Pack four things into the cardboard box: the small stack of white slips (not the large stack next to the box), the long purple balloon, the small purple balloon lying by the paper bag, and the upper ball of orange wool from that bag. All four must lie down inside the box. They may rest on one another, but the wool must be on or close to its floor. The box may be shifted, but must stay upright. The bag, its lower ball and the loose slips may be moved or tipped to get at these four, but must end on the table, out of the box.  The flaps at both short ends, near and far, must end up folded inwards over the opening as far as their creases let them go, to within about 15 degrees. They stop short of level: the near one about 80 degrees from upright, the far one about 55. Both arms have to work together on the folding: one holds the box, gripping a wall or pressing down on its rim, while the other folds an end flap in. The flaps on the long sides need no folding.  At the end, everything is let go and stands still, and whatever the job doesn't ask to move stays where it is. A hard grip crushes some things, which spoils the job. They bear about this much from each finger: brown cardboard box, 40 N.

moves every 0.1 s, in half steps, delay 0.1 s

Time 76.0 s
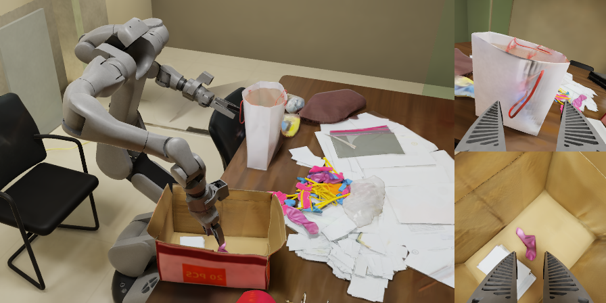C534 R492789552521596518564501423054e399679544 L512763708589534469480469407119e359698744

R499470496
R499470496
R499470496
R499468496
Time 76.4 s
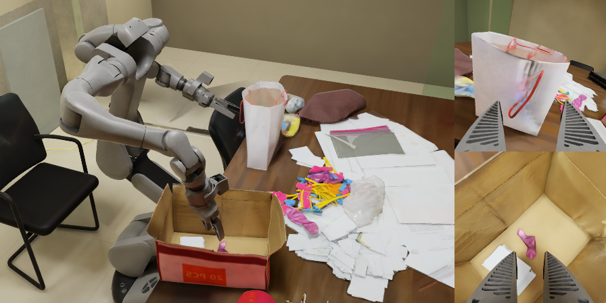C534 R492783552521596518564501423054e398678545 L512763708589534469480469407119e359698744

R499472496
R501472496
R499472496
R499470496e494504502
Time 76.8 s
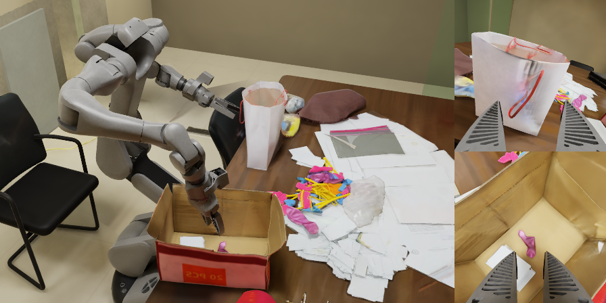C534 R492777552521596518564501423054e397677545 L512763708589534469480469407119e359698744

R499470496e494504502
R499470498
R501468497
R499470496
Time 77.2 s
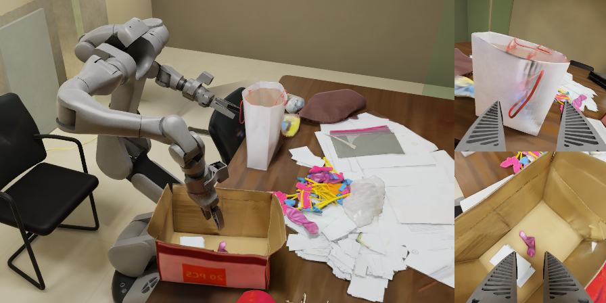C534 R492771552521596518564501424054e396676545 L512763708589534469480469407119e359698744

R499472496
R501472497
R504472499497502499500
R507468502
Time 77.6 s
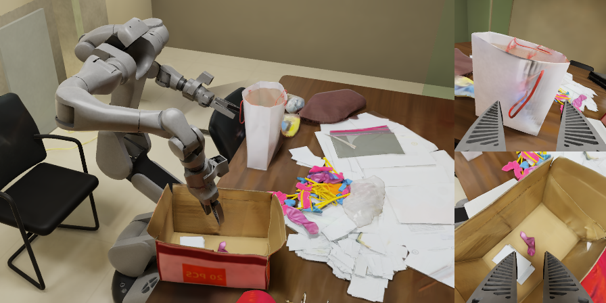C534 R492766552521596518564500423054e396675545 L512763708589534469480469407119e359698744

R510466505
R508468505500502500500
R508470504500504500500
R507470502
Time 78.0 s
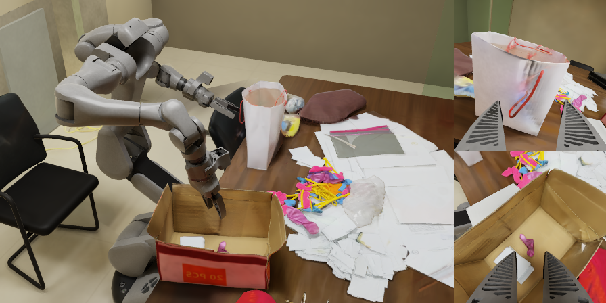C534 R494760553522596517563500422054e397672545 L512763708589534469480469407119e359698744

R505472502499504498500
R513476506499506498500
R519478512499508498500
R517486511497508499500
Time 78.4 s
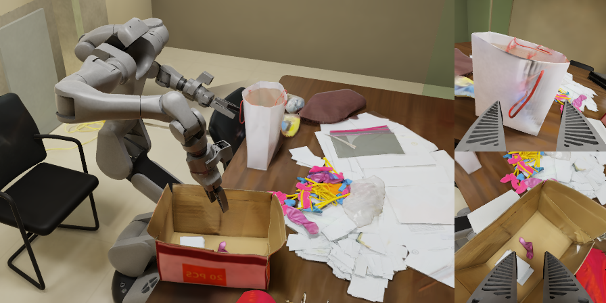C534 R497755554524596517560499420054e398670545 L512763708589534469480469407119e359698744

R515490512499508498500
R517490513499508498500
R517490513500508500500e518470502
R516490514498508501500e518466504
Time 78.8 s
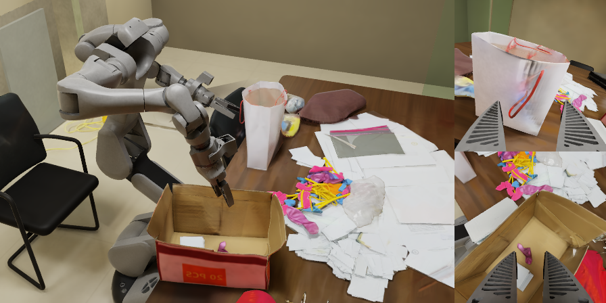C534 R501752557527595515555498417054e401668545 L512763708589534469480469407119e359698744

R517486505497508499500
R518490508497508499500
R519500510499510498500
R519504512499510498500
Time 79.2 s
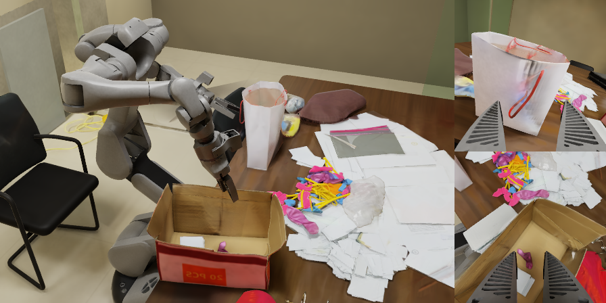C534 R505749560529595513550496414054e404663546 L512763708589534469480469407119e359698744

R518506515500510500500e520478503
R518506515498510501500e521474505
R524498508497508497500
R526498512497508497500
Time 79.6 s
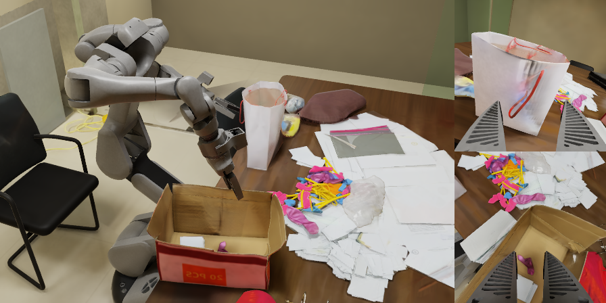C534 R510749563532594511544496410054e408661546 L512763708589534469480469407119e359698744

R516504509500508500500
R514506510500508500506
R519504512499510498506
R522504513497510499500e522478507
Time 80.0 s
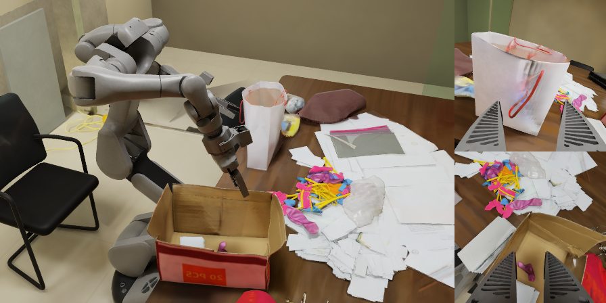C534 R515749566535593509538495408058e411659547 L512763708589534469480469407119e359698744

R522504513497510499500e522476509
R526500512497508497500
R526500512499508496500
R526502514499510498500
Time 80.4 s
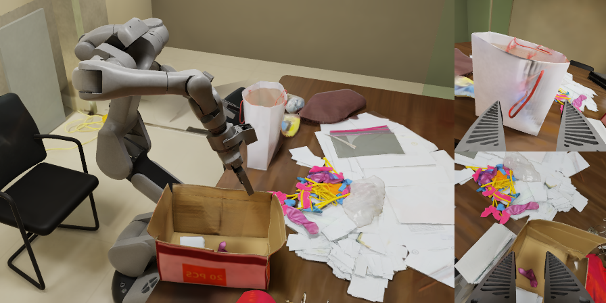C534 R519749569537593506531493405059e415656548 L512763708589534469480469407119e359698744

R521502511499508498500
R521502511499506498500
R523500515499508498500
R525500516499510498500
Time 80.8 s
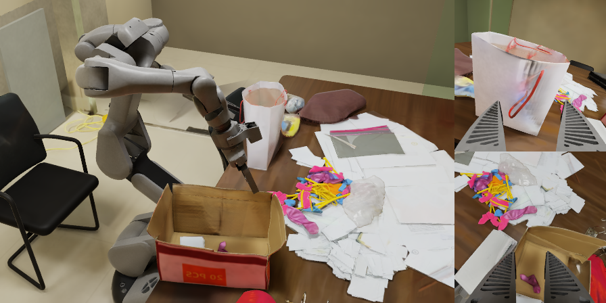C534 R524749572538592503525493403059e418655549 L512763708589534469480469407119e359698744

R527502516499510496500
R527502516499510496500
R526502518499508498500
R525502516499508498500
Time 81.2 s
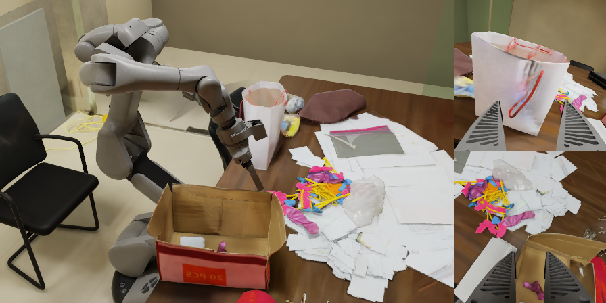C534 R529749575540591500517492402059e422653550 L512763708589534469480469407119e359698744

R521502511499506498500
R522502513499508496500
R525500516499510496500
R524502519499508498500
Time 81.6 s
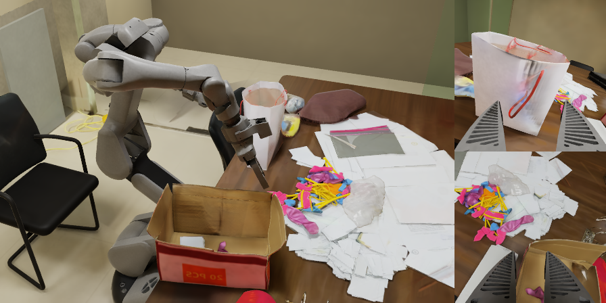C534 R534749577542591497511492401059e426651552 L512763708589534469480469407119e359698744

R526502518499508498500
R525502516499510496500
R525502516499510496500
R524504519499508498500
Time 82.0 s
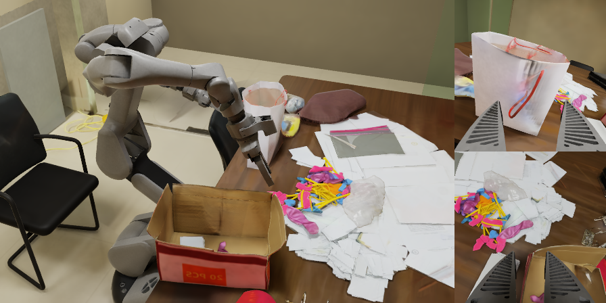C534 R539749580544590494504491400059e430650554 L512763708589534469480469407119e359698744

R520504514499506498500
R520504514499508498505e521508505
R523506517499510498505
R523510517499512498500
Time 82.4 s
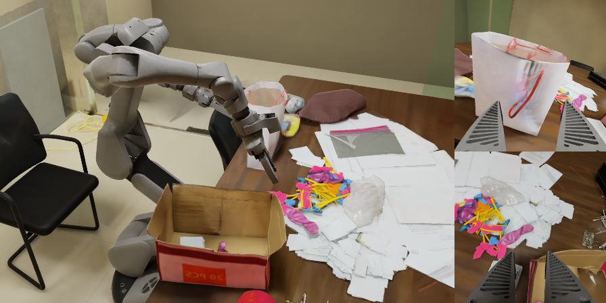C534 R543749583545589491497491400062e435650556 L512763708589534469480469407119e359698744

R523510517499512496500
R526508518501510496500
R525510521501510497500
R518506515499508498500
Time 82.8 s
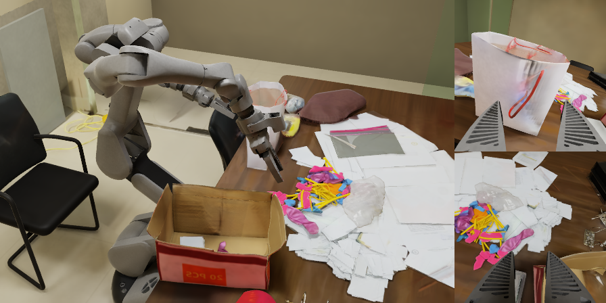C534 R548750586546588487489491401063e439651558 L512763708589534469480469407119e359698744

R517510513499508498500
R521512516499512496500
R523516517499514496500
R522516520499512496500
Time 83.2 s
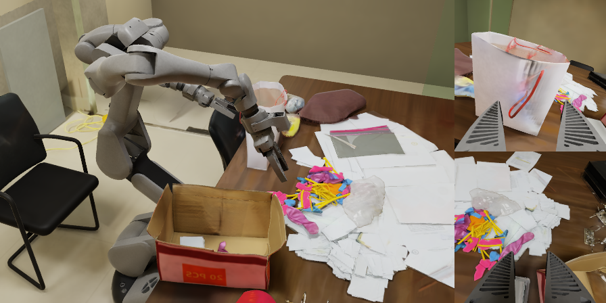C534 R552751588547586483481491402063e444651561 L512763708589534469480469407119e359698744

R521516518501512496500
R516514515501510497500
R516518514499512498500
R517522513499514496500e530502523
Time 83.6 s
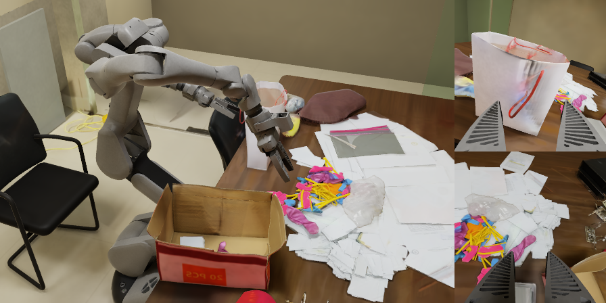C534 R556754591548585479472492404063e449653564 L512763708589534469480469407119e359698744

R516524515499514496500e530504525
R517526511499514496500
R517526513499514496500
R514528514501514496500
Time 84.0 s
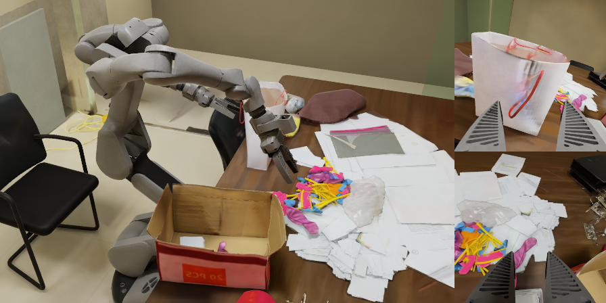C534 R560758593548583473462492408063e455655568 L512763708589534469480469407119e359698744

R511530513501514497500
R508532510501514497500
R509532512499514496500
R509532512499514496500
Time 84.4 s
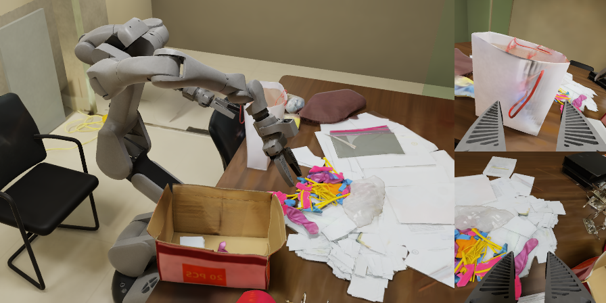C534 R563762594547582468452493412063e460659571 L512763708589534469480469407119e359698744

R506524511499508498500
R503524508501508497500
R504528505501512497500
R503534508499514498500
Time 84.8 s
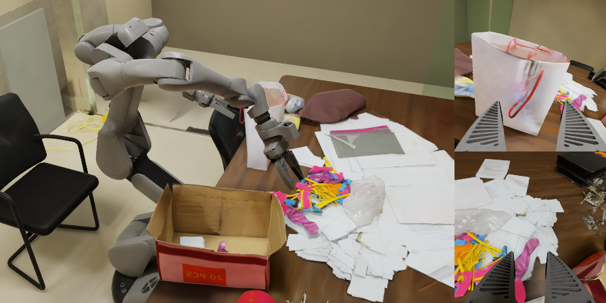C534 R564767595547581464446494416063e464663574 L512763708589534469480469407119e359698744

R503534509499512496500
R503536509501512496500
R503532508501512497500
R501532508499512498500
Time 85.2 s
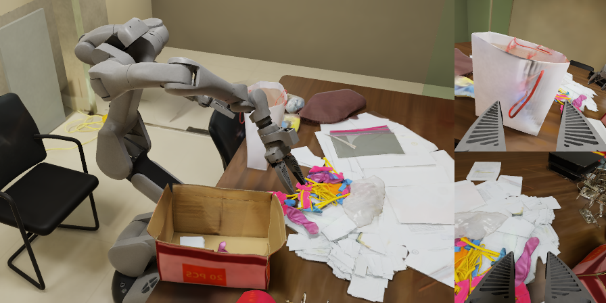C534 R566773596546579460438496422063e467668578 L512763708589534469480469407119e359698744

R503532508499512498500
R502534510501512497500
R503534508501512496500
R501536508501512496500
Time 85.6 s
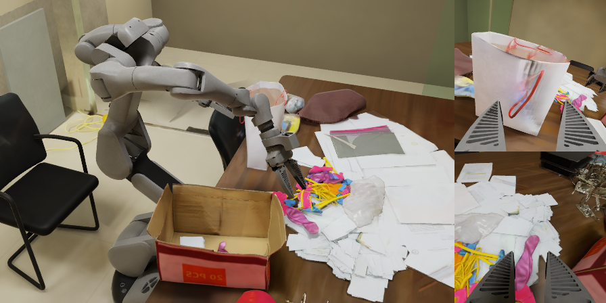C534 R567778596544578455431497428063e471674582 L512763708589534469480469407119e359698744

R501534508499512498500
R502532506500510500500
R506532504499508498500
R504534501501508497500
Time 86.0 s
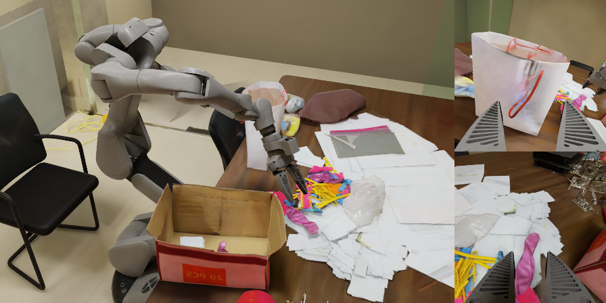C534 R568783596542577452426499433063e473680587 L512763708589534469480469407119e359698744

R503536497500508500500
R503534497500508500500
R501532497499506498500
R501528496499506498500
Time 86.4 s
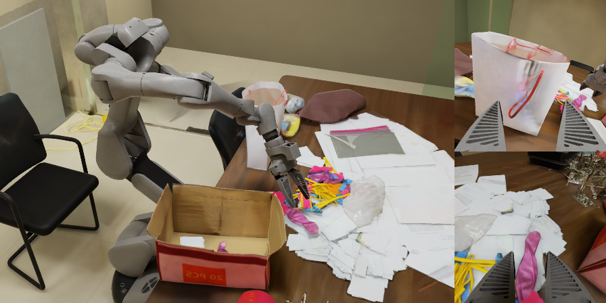C534 R570789596541576450422500437063e474686590 L512763708589534469480469407119e359698744

R503526497
R502516499
R501514497
R504514494
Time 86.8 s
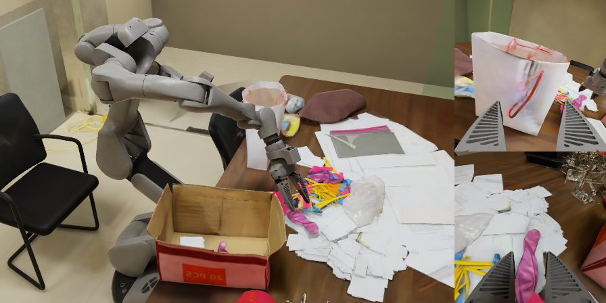C534 R570792595540576449420501439063e475690591 L512763708589534469480469407119e359698744

R504516494
R504516494
R504514494e497524499
R505512496e497524499
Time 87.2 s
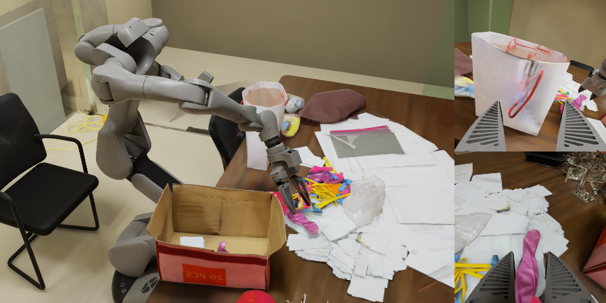C534 R571794594540576449421501439063e475692592 L512763708589534469480469407119e359698744

R501514496
R502512495
R505510496
R506510498
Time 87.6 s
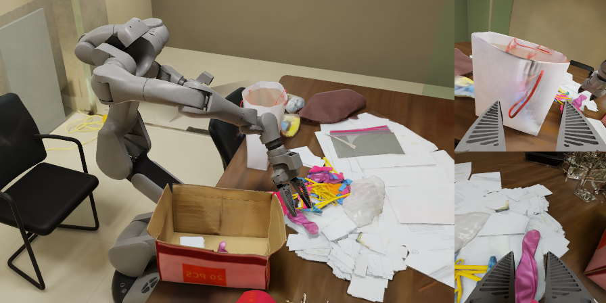C534 R572796592540576449420501440063e474695591 L512763708589534469480469407119e359698744

R506510498
R506510498500500500500
R506510498
R504510501
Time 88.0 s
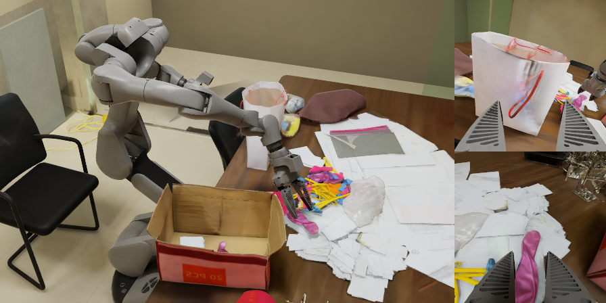C534 R573798591539576448420501440063e474696592 L512763708589534469480469407119e359698744

R504510501
R503508501
R501504502
R501502504
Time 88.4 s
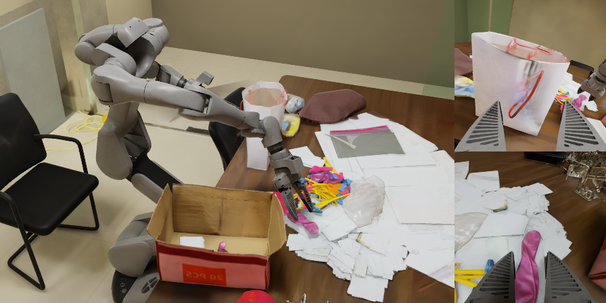C534 R573799591539576448420501440063e474697592 L512763708589534469480469407119e359698744

R501502504
R501502504
hold
hold
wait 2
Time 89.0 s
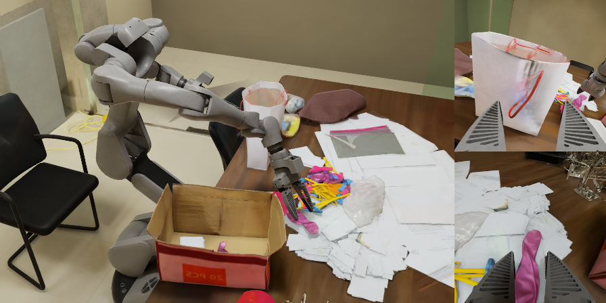C534 R573799591539576449420501440063e474698592 L512763708589534469480469407119e359698744

hold
R505510492
R512518485
R513522483
R512520485498498501500
R510522486
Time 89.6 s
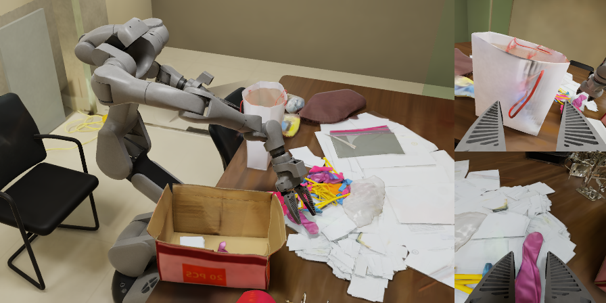C534 R576802589540576449420501439063e473701593 L512763708589534469480469407119e359698744

R510524486e492536507
R508524487e493538509
R501526485
R504520488
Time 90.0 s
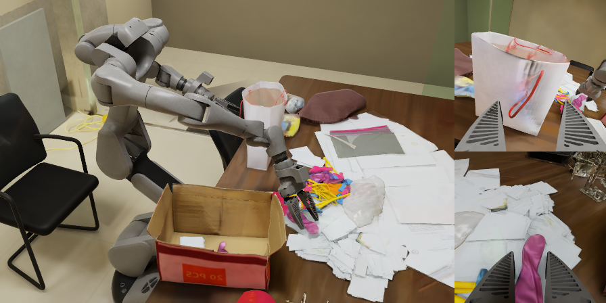C534 R578806586540575448421500439063e472706595 L512763708589534469480469407119e359698744

R504510499500500500460
R501504504500500500460
R499502503503502501466
R498500501503502501468
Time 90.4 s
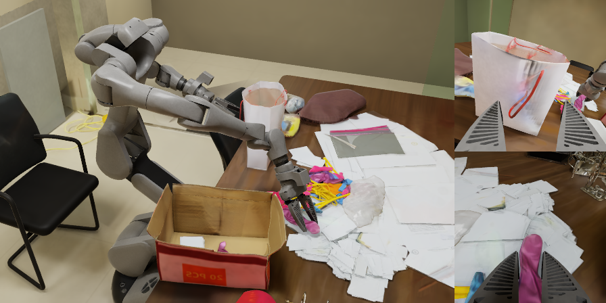C534 R579808584540575448421500439047e472708596 L512763708589534469480469407119e359698744

R497502503500502500468
R497502503500502500468
R496490501
R497476499
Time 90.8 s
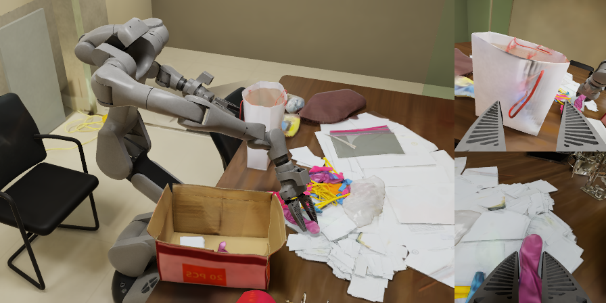C534 R578808585540575448421500439047e472708596 L512763708589534469480469407119e359698744

R501466497
R503462497
R502462495
R501462496
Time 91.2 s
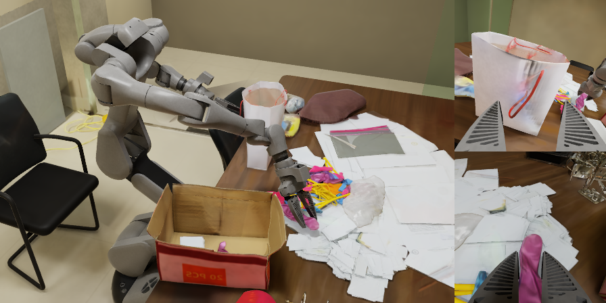C534 R578803585539576448421499439047e473704593 L512763708589534469480469407119e359698744

R498462494
R496464495
R495464493
R496462495
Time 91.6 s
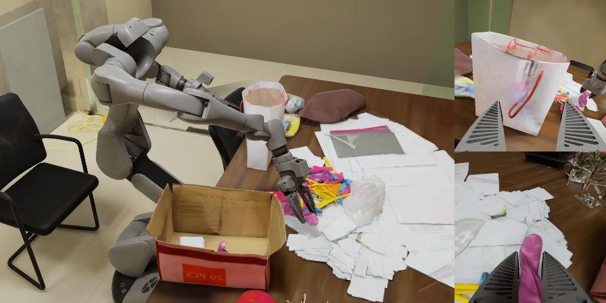C534 R576797585539576448421499439047e473699590 L512763708589534469480469407119e359698744

R496462495
R496462495
R495464491
R498474490
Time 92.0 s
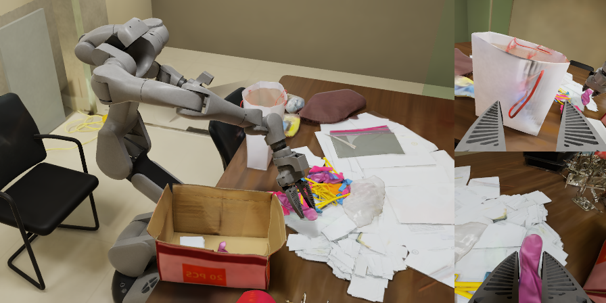C534 R575791585540576448421500439047e473693587 L512763708589534469480469407119e359698744

R498474490
R495472491
R495466491
R494464489
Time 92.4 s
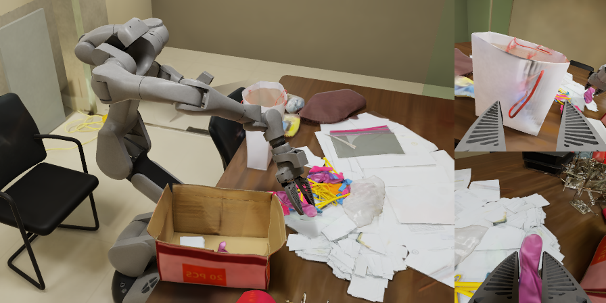C534 R574787584539576448421500439047e473688586 L512763708589534469480469407119e359698744

R494464489
R494464489
R497476492
R502488493
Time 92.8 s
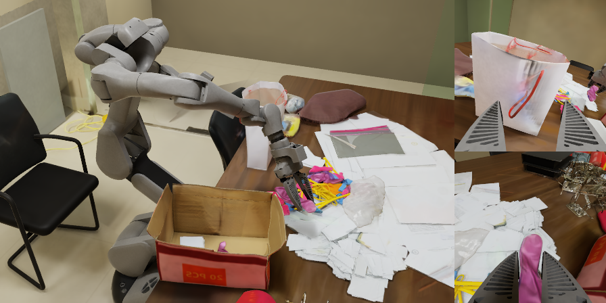C534 R573782583540576448421500439047e472683584 L512763708589534469480469407119e359698744

R500496494
R500496494
R500496494
R500496494
R501498496
hold
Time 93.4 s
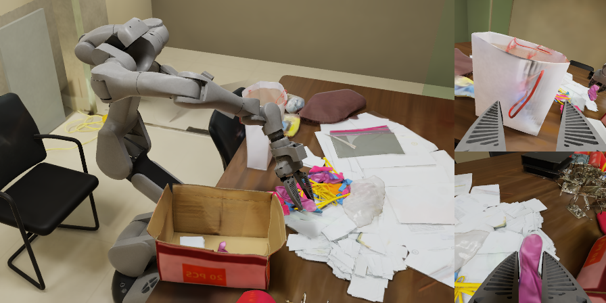C534 R573781583540576448421500439047e472682584 L512763708589534469480469407119e359698744

hold
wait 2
R500488500503494503490
R500476500504490505490
R501468502505488507490
